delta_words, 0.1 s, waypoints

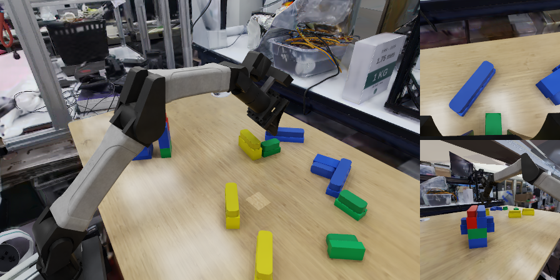R 160 427 690, 65 70 30, 41 1 -91, 46. Camera 514, -3 55 83, 100 5 0

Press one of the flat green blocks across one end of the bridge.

R left 1 down 6 near 3 tipnear 1 cw 1 tipleft 1 open 1
